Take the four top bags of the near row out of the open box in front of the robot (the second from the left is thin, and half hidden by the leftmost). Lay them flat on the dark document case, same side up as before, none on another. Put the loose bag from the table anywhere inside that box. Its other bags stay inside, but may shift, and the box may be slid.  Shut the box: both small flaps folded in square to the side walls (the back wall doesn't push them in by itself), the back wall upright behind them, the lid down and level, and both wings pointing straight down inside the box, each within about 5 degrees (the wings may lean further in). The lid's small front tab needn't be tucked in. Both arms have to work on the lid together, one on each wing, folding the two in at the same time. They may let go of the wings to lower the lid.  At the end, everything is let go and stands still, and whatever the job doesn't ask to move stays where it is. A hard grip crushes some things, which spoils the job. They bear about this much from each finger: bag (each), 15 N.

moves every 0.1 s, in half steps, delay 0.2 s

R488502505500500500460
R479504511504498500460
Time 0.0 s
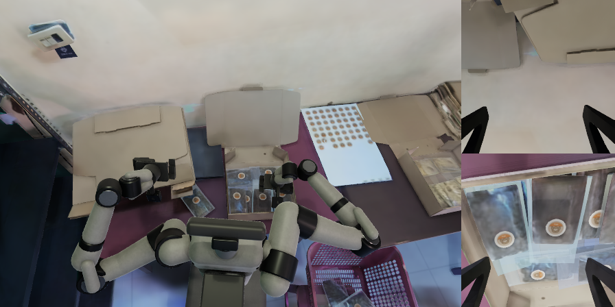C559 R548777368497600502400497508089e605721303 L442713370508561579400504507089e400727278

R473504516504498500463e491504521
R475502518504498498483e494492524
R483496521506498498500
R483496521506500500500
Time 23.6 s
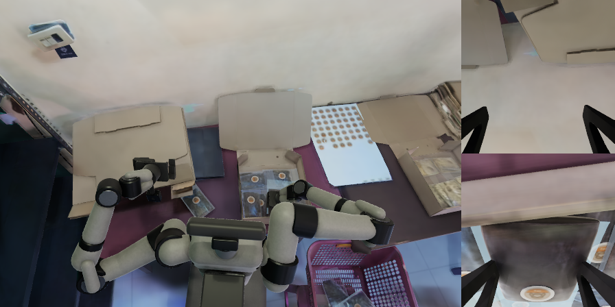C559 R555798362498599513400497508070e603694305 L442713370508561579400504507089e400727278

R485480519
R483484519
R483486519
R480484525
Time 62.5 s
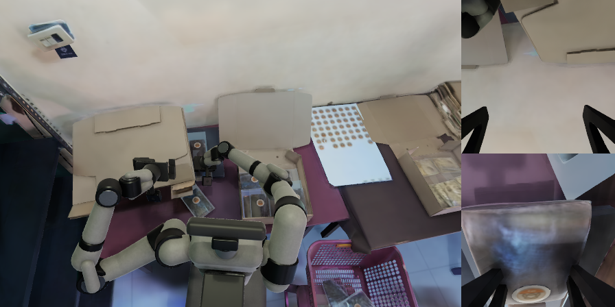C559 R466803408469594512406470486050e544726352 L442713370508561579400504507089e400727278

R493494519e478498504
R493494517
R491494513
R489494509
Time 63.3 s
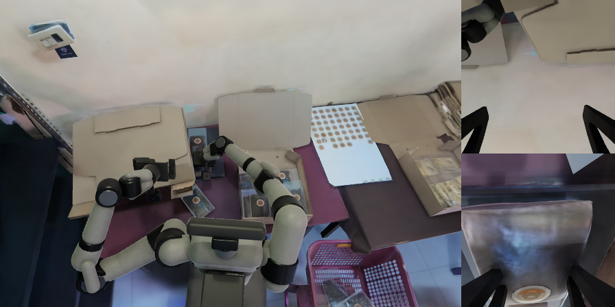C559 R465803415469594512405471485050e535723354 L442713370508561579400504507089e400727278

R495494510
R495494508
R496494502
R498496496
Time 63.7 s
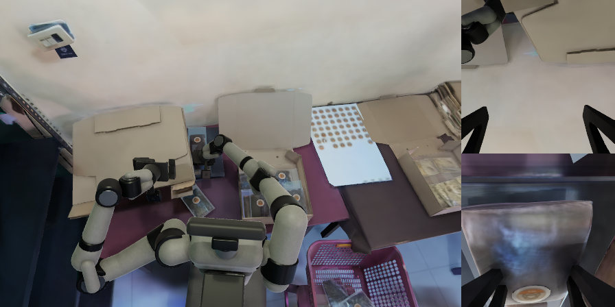C559 R464803417469594513406471485050e532722354 L442713370508561579400504507089e400727278

R497496492
R499498492
R498498494
R497498492
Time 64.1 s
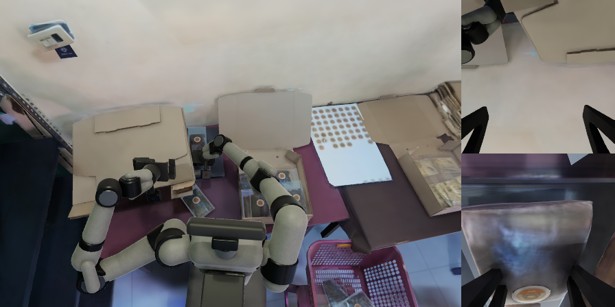C559 R464803416469594513406471485050e533722354 L442713370508561579400504507089e400727278

R496496494
R498496498
R498496500500500500517
R498496500500500502517
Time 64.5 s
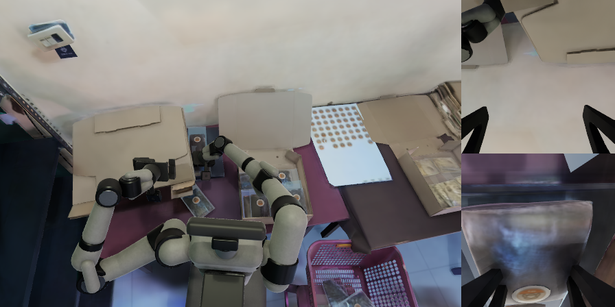C559 R464803415469594513406471485050e535723354 L442713370508561579400504507089e400727278

R496496500500500502511
hold
hold
hold
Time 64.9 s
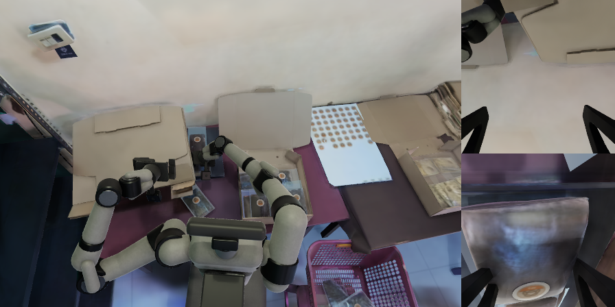C559 R464803415468594513406470485066e535723354 L442713370508561579400504507089e400727278

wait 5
R506490498
R512480493
R520478493
R522484498
R524490496
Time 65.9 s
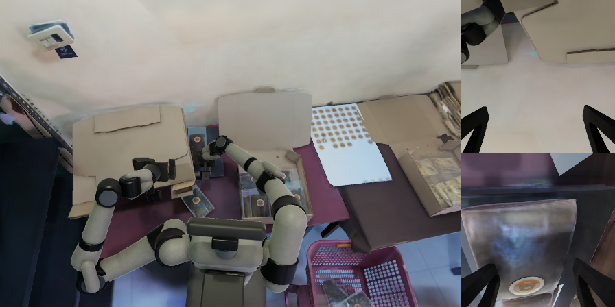C559 R464800413467594512406468485066e538724354 L442713370508561579400504507089e400727278

R528492492
R533494490
R536494494
R534494492
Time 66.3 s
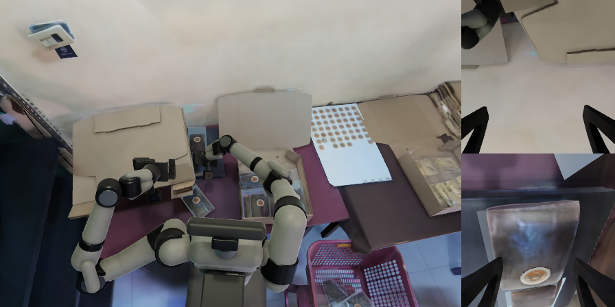C559 R468797412467593512406468485066e545723353 L442713370508561579400504507089e400727278

R532492492
R531492490
R522496494
R522496492502500494500
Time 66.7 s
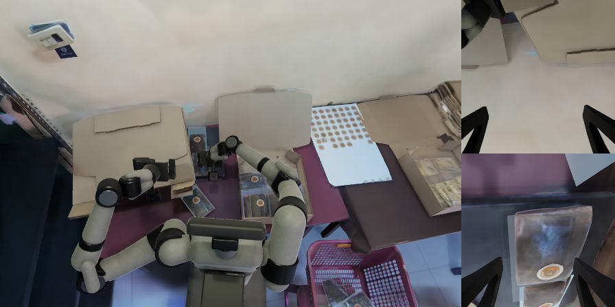C559 R474796410467594512406469485066e552723352 L442713370508561579400504507089e400727278

R523494488500500494500
R525490486500500494500
R531492488500500494500
R529492484500500494500
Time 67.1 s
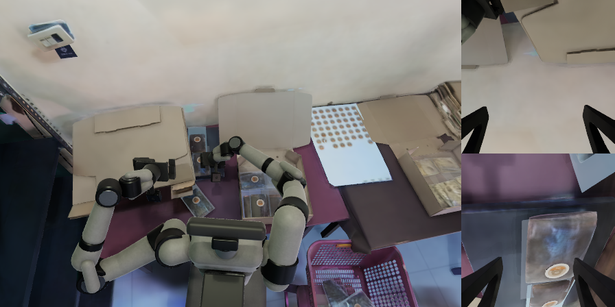C559 R477794408469594512406471486066e556722351 L442713370508561579400504507089e400727278

R531492486500500494500
R529492486500500494500
R525494488500500494500
R523492486499500492509
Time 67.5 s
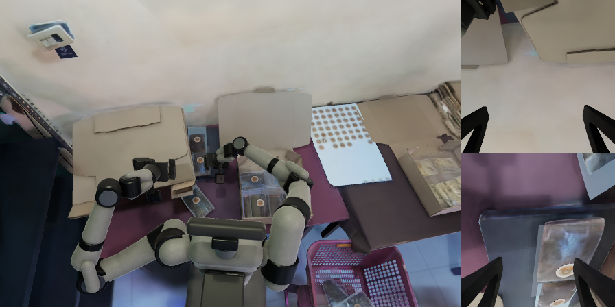C559 R482792405472595511405473486066e561720350 L442713370508561579400504507089e400727278

R523492482499500490509
R523490482499500490505e522496492
R525490482499500490500e521496491
R525490482497502492500
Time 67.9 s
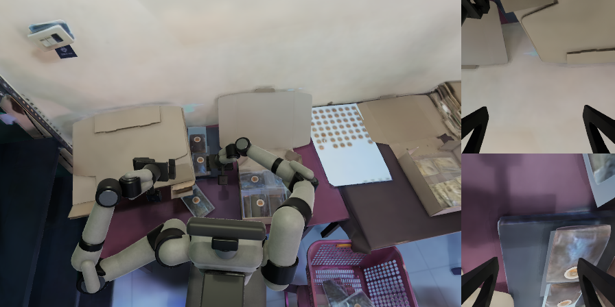C559 R487790402477597511403478487074e565718348 L442713370508561579400504507089e400727278

R527490484497502492500
R527492482499500490500
R521494485499500492500
R521494485500500494500
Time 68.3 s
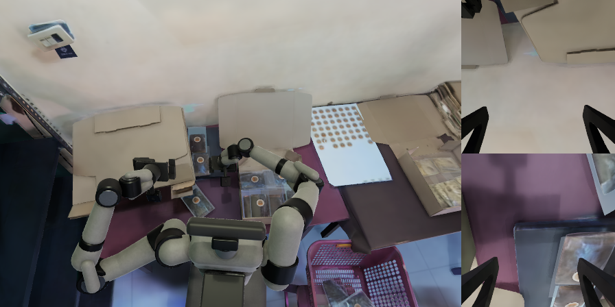C559 R491788398482598509402483488074e569716347 L442713370508561579400504507089e400727278

R525494484500500494500
R529496480500500494500
R529496482500500494500
R529496482499500492500
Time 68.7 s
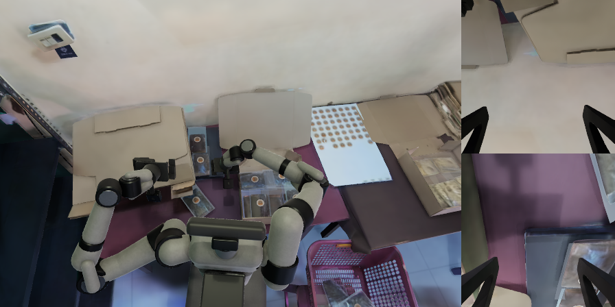C559 R495787395485599508402486488074e572714345 L442713370508561579400504507089e400727278

R527496482499500492500
R527496480500500494500
R523496484
R525500486
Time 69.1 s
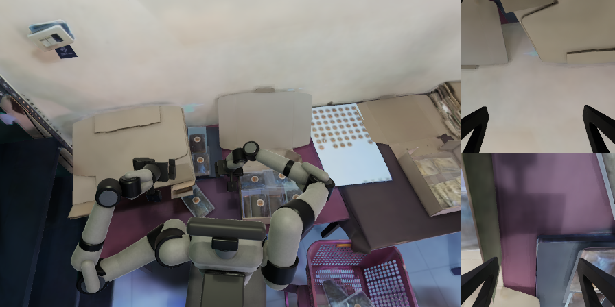C559 R499786391489599508401490489074e576711343 L442713370508561579400504507089e400727278

R525500484
R529502482500500498500
R529502484
R527502484
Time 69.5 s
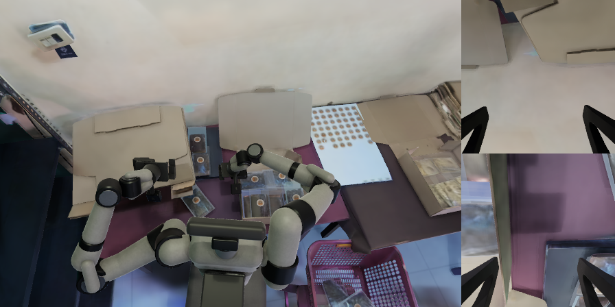C559 R504786388490599508401491489074e580709341 L442713370508561579400504507089e400727278

R527502482
R527502482500500498500
R523502488
R523502488
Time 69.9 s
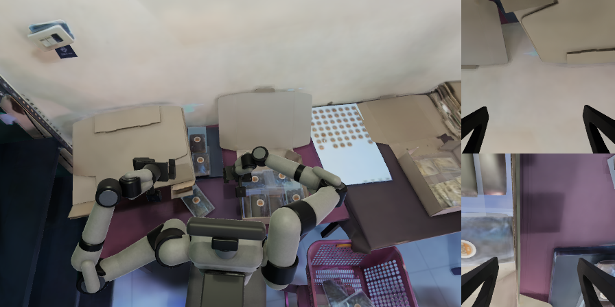C559 R509786384490599507401491490074e584708338 L442713370508561579400504507089e400727278

R525502484
R529502482
R529502484
R527502484e519498479
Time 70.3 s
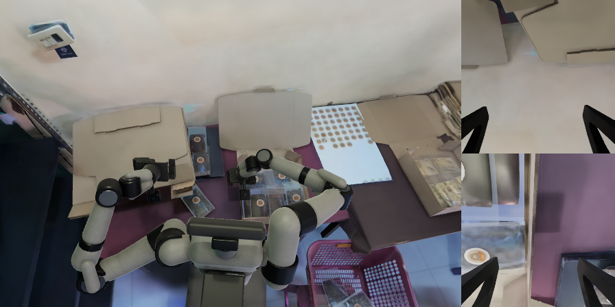C559 R513786381490599506401491490074e587706334 L442713370508561579400504507089e400727278

R527504484e519500479
R527504482
R525502488
R523502486
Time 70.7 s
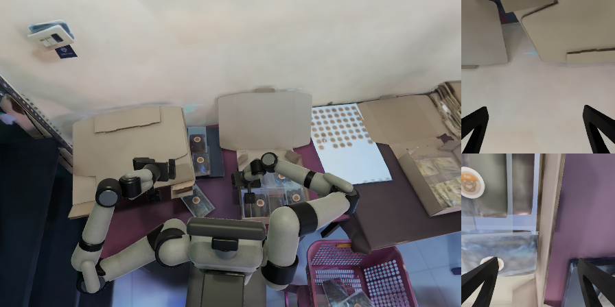C559 R518787378491599507401491490074e591705331 L442713370508561579400504507089e400727278

R523504482
R525506478
R526510476500498498500
R526510476
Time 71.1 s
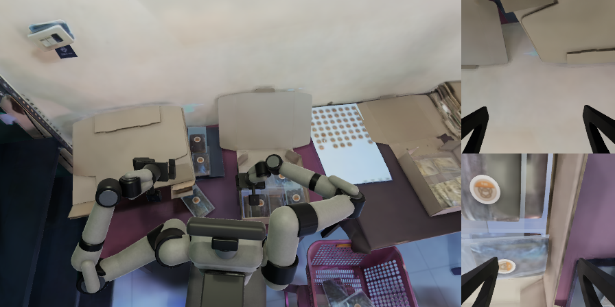C559 R523786376491599508401491491074e593703327 L442713370508561579400504507089e400727278

R524508476
R525508478500500498500
R521508483
R517512483500500498500
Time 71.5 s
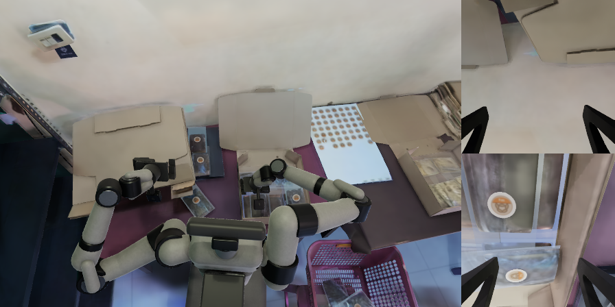C559 R527788372491599508401492491074e596701323 L442713370508561579400504507089e400727278

R515516481500502496500
R514518477
R515516481500502496500
R515516483
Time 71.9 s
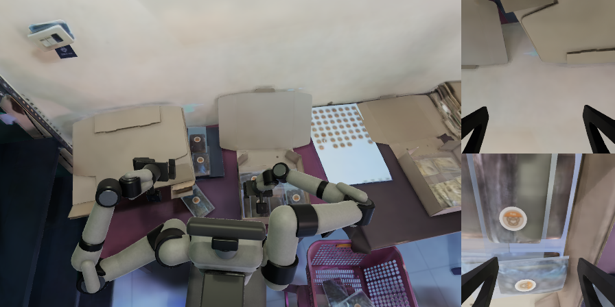C559 R531790369493599507401493492074e597700320 L442713370508561579400504507089e400727278

R513514483500502498500
R511512485
R509512487500500498500
R507510487500500498500
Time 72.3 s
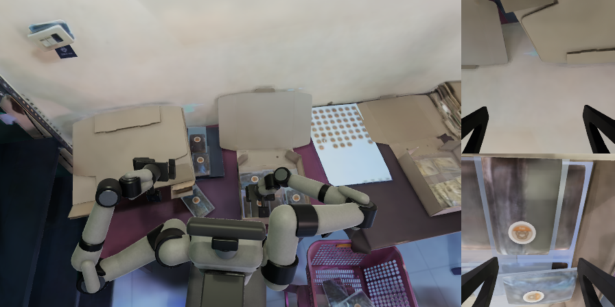C559 R533793366495600507400495494074e598700318 L442713370508561579400504507089e400727278

R507510487
R505508492500500498500
R503508492
R503508490500500498500
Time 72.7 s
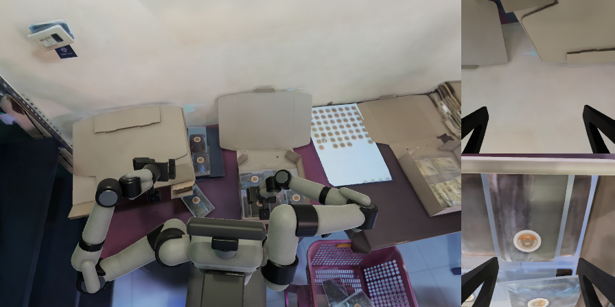C559 R535794364496600507400496495074e599700317 L442713370508561579400504507089e400727278

R505508490
R505508492500502498500
R505508492
R505508490
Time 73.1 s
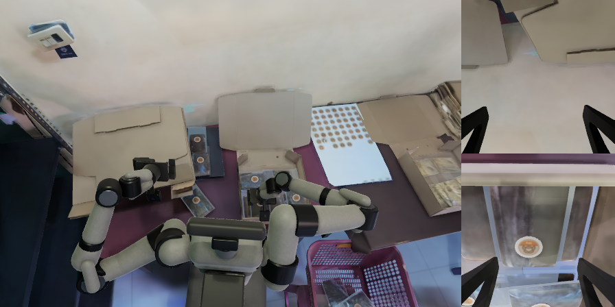C559 R535795363496600507400496496074e599701317 L442713370508561579400504507089e400727278

R507508489
R505508492500500496500
R503508492
R503508492
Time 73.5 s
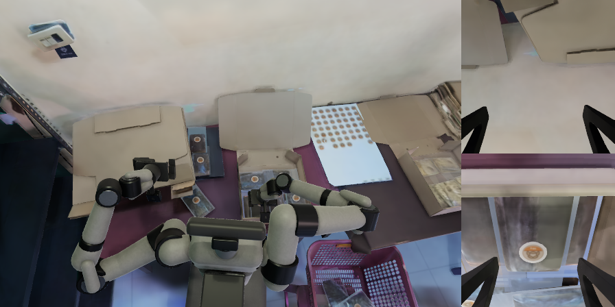C559 R536797362497600507400498497074e599701316 L442713370508561579400504507089e400727278

R503508492
R503506492500500498500
R502504494
hold
